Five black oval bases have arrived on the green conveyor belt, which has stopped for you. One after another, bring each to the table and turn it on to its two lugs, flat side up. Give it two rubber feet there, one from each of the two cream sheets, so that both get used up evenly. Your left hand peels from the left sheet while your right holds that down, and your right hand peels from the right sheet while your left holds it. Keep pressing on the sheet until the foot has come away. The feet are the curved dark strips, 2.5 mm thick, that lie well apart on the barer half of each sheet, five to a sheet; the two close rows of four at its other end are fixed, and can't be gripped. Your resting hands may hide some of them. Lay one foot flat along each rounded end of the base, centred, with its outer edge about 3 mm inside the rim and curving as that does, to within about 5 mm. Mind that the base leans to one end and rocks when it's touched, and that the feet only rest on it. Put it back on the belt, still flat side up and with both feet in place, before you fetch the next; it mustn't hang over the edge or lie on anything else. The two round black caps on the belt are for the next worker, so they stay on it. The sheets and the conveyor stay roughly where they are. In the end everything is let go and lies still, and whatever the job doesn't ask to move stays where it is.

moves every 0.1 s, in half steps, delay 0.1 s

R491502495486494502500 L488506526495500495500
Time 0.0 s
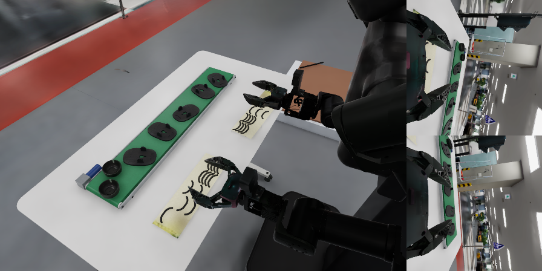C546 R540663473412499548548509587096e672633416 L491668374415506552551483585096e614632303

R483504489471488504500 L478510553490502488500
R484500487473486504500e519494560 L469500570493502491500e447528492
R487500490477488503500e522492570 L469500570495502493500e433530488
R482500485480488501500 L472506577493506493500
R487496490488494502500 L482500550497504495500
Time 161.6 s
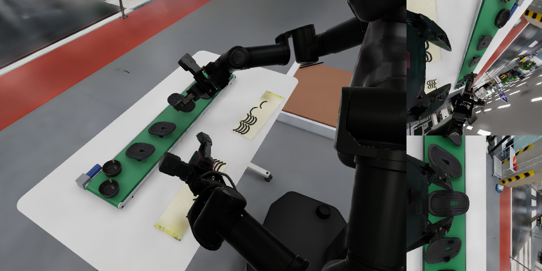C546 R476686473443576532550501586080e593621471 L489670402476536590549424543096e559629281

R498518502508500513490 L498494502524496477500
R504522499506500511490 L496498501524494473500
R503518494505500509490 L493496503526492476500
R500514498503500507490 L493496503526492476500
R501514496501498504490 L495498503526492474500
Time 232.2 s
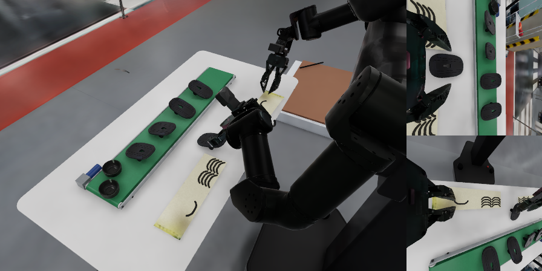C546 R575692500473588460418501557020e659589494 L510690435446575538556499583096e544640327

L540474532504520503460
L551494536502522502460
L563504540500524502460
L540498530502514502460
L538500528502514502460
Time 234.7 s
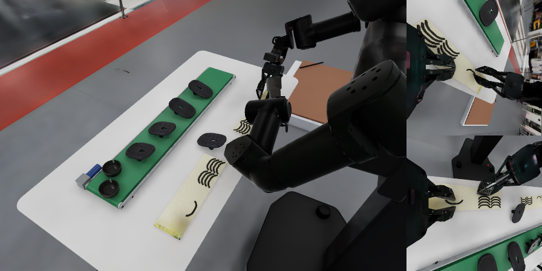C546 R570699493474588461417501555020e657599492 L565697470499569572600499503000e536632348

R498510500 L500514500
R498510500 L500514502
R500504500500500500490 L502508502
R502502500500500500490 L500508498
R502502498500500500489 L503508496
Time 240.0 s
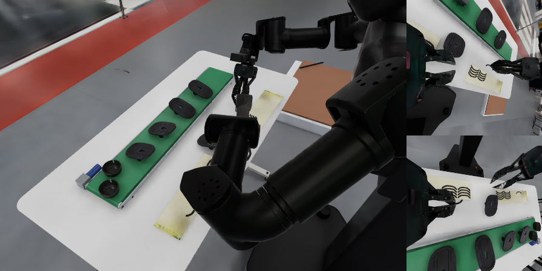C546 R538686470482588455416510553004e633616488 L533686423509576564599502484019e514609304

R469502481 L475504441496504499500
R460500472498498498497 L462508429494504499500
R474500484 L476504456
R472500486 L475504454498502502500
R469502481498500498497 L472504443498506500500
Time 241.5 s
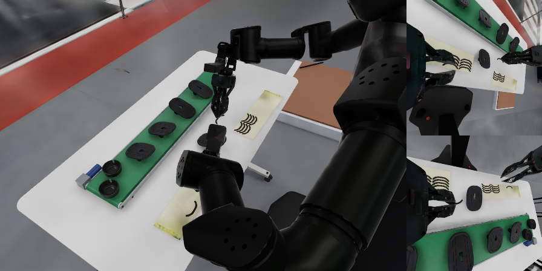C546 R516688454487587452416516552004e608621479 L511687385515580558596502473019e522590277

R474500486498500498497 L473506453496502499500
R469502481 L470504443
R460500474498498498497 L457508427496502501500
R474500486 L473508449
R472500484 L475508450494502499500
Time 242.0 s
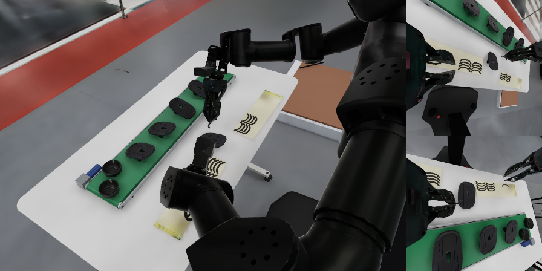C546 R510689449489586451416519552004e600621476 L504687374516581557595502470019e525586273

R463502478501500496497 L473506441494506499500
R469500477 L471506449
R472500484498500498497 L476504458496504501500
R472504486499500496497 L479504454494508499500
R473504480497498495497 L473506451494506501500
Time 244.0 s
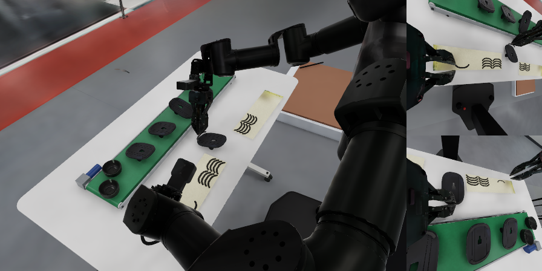C546 R498696438495585447417527550004e582617465 L490690351523588542587500451019e526586272

L501504494
L503504494
hold
hold
hold
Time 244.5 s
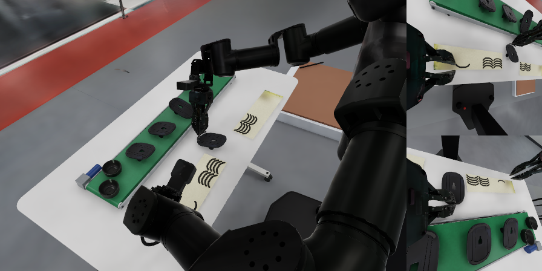C546 R499696438496585447418527550004e582617465 L491691350523588542587500451019e526586272

hold
R500502498
R500504498500498500497
R503508496
R504508499
R502506498500500498514
R502504498500500498513
R497472493500500500511
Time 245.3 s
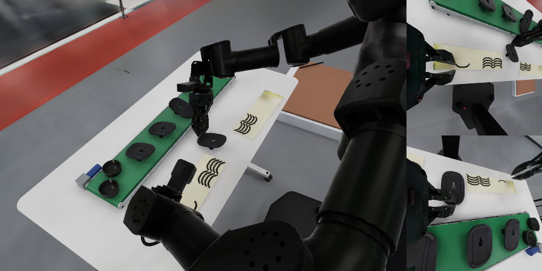C546 R499698438496585447417527549005e582617464 L491691350524588542587500451019e526586272

R493444491500500500505
R493452465499502506500e513496520
R497474441498504512500e524512512
R509492427498504510500
R510498451497502506500
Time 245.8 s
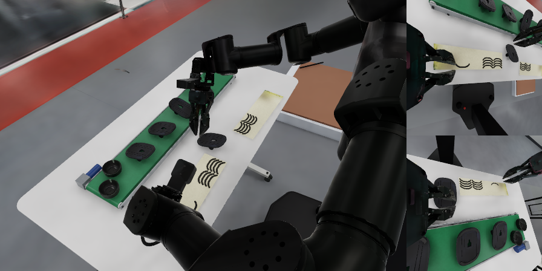C546 R498690429491584447418524551016e585618466 L491691350524588542587500451019e526586272

R508498451497502506484
R503500442499506508484
R508502420497506510490
R508502447497504508500
R508502449497504506500
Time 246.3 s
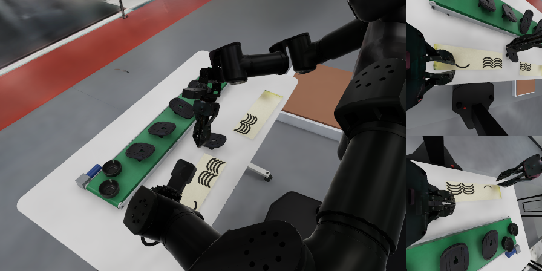C546 R499690414483583446418519554000e589625463 L491691350524588542587500451019e526586272

R505500442499506508500e513520484
R508500420497504510500e516524476
R508500449497502506500
R510502447497502506500 L503502509
R505502440498506510500 L506506515
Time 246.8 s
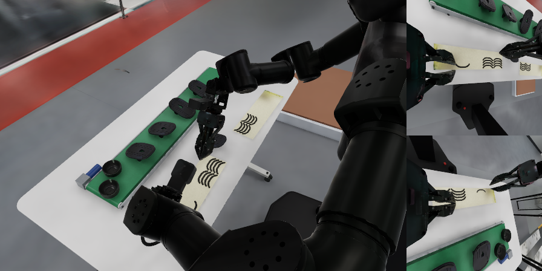C546 R500690401475581446420514558000e593630458 L491691350523588542587500452019e526586272

R510502419495506509500 L509508524
R508500447495504505500 L507506517
R508504451497504506500e511512483 L509510520500500500500
R503508442498508510500e514516476 L510516524
R510508433497504508500 L514514526500500500500
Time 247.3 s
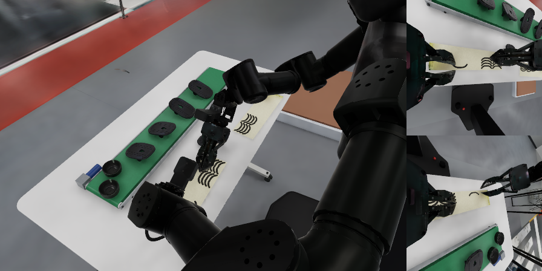C546 R500691387466577446422509562000e597635451 L492693354523588541588499452019e525588273

R512520447497506510500 L511514520
R505530466496510514500 L507516517500498500500
R512534477494510513500 L506518513
R507530491496510514500e544516501 L504514511502498500500
R506526501499506508500e523506512 L501514506
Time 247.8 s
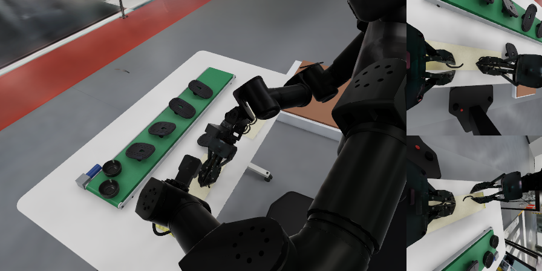C546 R501695377455571447426503567000e604641444 L494696357523588541588499453019e524590275

R506520501 L501514504
R502516502 L501512504
R502518502 L500512502
R504512503 L500508502500500500490
R504508503e494494513 L501504504500500500490
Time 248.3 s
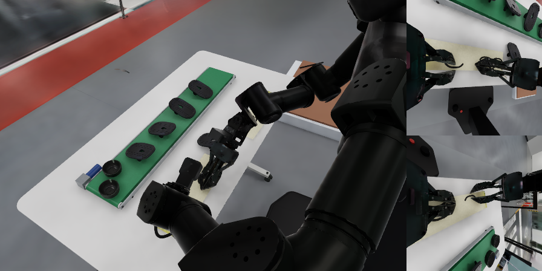C546 R501700377450569447427500569000e607641446 L494699358522588542589499454018e524591276

R506508503e493492517 L502504502500500500490
R505508507 L504504503500500500494
R503508507 L504504501500500500492
R503508507 L504504501500500500495
R503508505 L504500501
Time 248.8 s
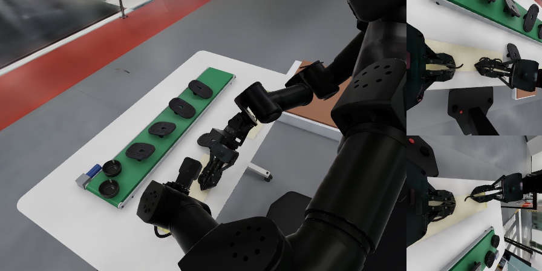C546 R501700376450569447427500568000e606641447 L494699358522588542589500454004e524591276

R503508505 L504494501
R503508505e492492515 L504486501
R503508505e491492519 L498478500
R503508507 L494468501
R503508507 L493462503
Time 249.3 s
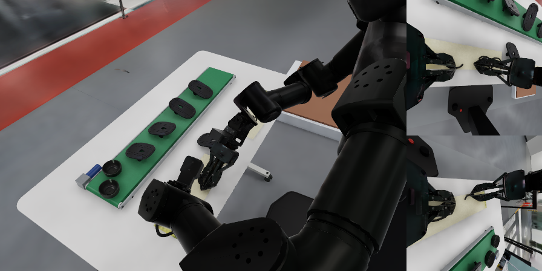C546 R501700376450568447427500569000e605640449 L495697358523588542589499454004e524590275

R503508505 L493462505
R503508505 L493464505
R503508505 L493470505
R496492512e487488520 L493466503
R489478517e480484525 L495460503
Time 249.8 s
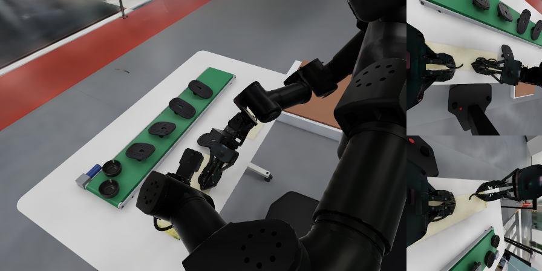C546 R501700376450569447427500568000e605640449 L495690358523588542589499454004e525587273

R488478514 L493472503
R490480500 L493486505
R495486495 L495494503
R495488495 L495494503
R495488493 L495496503
R495488493 L493496503
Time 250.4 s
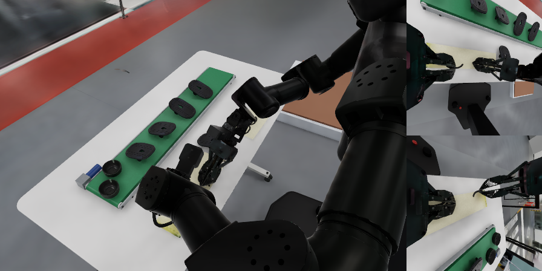C546 R500698379451570448427501569000e603638452 L495686358523588542589499454004e526585271

R495490495 L496496501
R496494497 L498498502
hold
hold
hold
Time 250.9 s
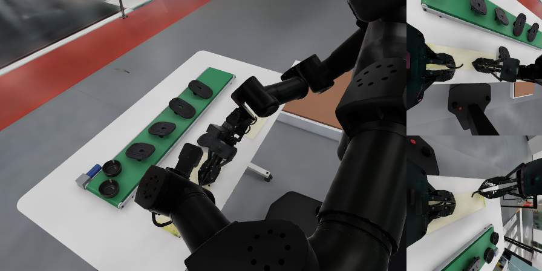C546 R500697378451569448427500569000e603638452 L495685358522588542589500454004e526585272

hold
R502470502498508500500 L504492515498502498497
R501442506498516500500 L510482530497502495497
R508440526498516502500 L518484553
R519454545498512502500 L521492562499502496497
R525468562500512500500 L524496564
R524480566500512502500 L522494566499502496497
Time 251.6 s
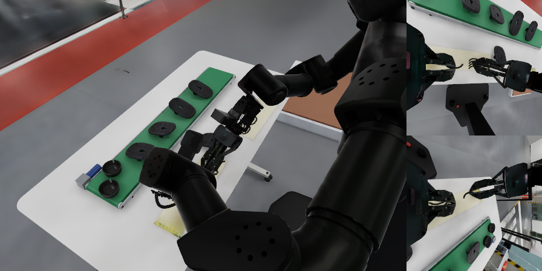C546 R502686385445569453435500576000e608639454 L498683368525588540588496454004e522588276

R526492567500512502500 L524496568
R529502573500514500500 L527494573499502496497
R519500545498508500500 L519496547
R519502547500508500500 L517496549
R523500558500510500500 L519498558498500498497
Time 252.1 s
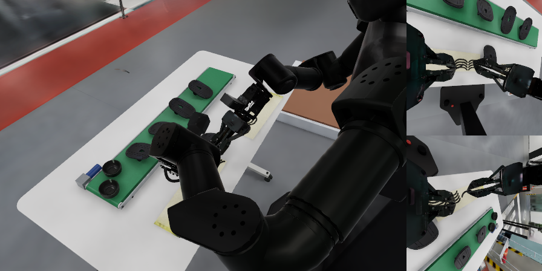C546 R507683400440568458443500582000e619639460 L503682383528588538588492453004e516594286

R528502571500514500500 L527494573499504496497
R519502545500510500500 L515496547e490528539
R521502546498508498540e533490519 L513498545498500498497e492528539
R523500558498510500540e541486524 L522502556497498495497
R524502579502514500540 L529498573499502494497
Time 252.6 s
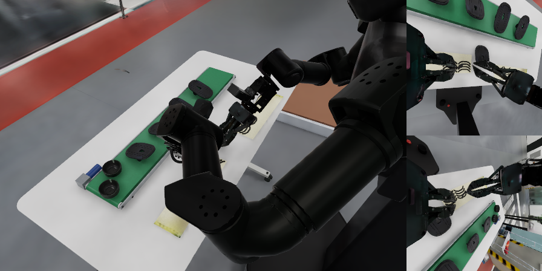C546 R512683411437567462449501586007e627637464 L506681394530588537588490453004e513599295

R521502546500508500540 L515498547
R519500547500508500540 L512498538
R525500559498510500540 L514500543496500497497
R529502573500512500535 L521498558
R521504548500508498523 L515500535499502496497
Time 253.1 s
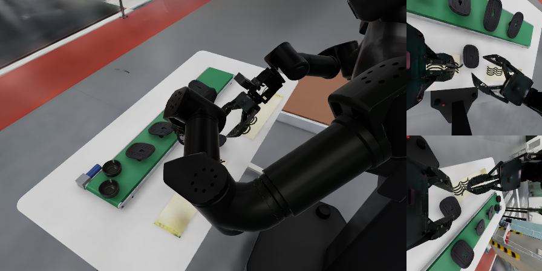C546 R517682428432567469458500591079e639634469 L512680410533587535587487452004e510604309

R521502546500510500512 L515500535
R523500558500516500500 L514502543497500495497
R521506548500512498500 L515500535
R517502537500512500500 L510502526497500495497
R518500541498516502500 L512504528495500493497
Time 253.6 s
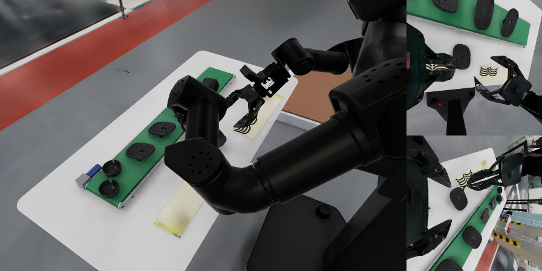C546 R522682441429566476467500594097e647631470 L515680419536587534586483452004e509606320

R520504543498518500500 L517504533497502493497
R518504539500520500500 L512508524497502495497
R514502528500520500500 L512512516495502493497
R515504523498518500500 L510514512495502493497
R511502520498518502500 L509516507497502495497
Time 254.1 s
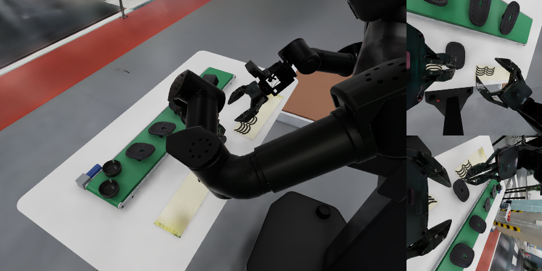C546 R525682450425565487483500598097e654632466 L518681425542586531584477451004e509607328

R509502518498518502500 L509516505497502495497
R507502505498510500500 L506512501
R507502507500510500500 L504512499
R506502513500514500500 L507514497
R507504509498512500500 L509516497
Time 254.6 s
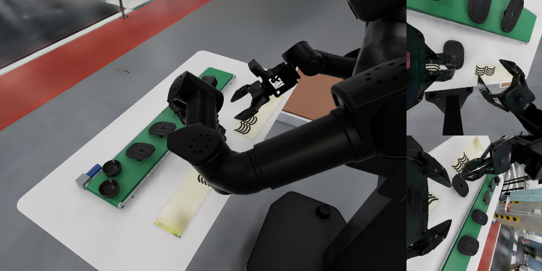C546 R526681453424564496494500600097e656634461 L519683426544585529583474451004e509607331

R507502509498512500500 L509516497
R508502511498514500500 L507518497
R507502507498512500500 L507516497
R506504503 L507510497
R502504500 L504504499
